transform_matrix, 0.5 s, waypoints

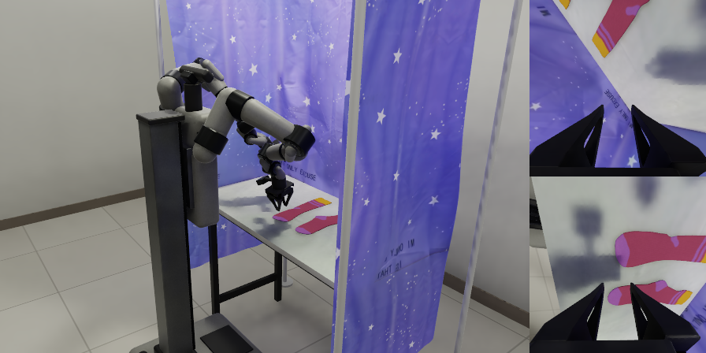R 304 -90 81, 18 5 -98, 97 17 18, 41. L 451 118 179, 61 -8 -78, -64 54 -56, 41. Camera -733 -1428 823, 55 76 -34, 81 -58 0
right matrix: -0.182 0.967 0.177 0.304 0.983 0.175 0.053 -0.090 0.020 0.184 -0.983 0.081; gripper: 0.041
left matrix: -0.466 -0.636 0.615 0.451 -0.840 0.536 -0.083 0.118 -0.277 -0.555 -0.784 0.179; gripper: 0.041

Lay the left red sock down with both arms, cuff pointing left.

right matrix: -0.247 0.933 0.261 0.306 0.969 0.235 0.075 -0.054 0.008 0.271 -0.962 0.046; gripper: 0.042
left matrix: -0.797 -0.199 0.570 0.568 -0.372 0.906 -0.204 0.041 -0.476 -0.374 -0.796 0.062; gripper: 0.042
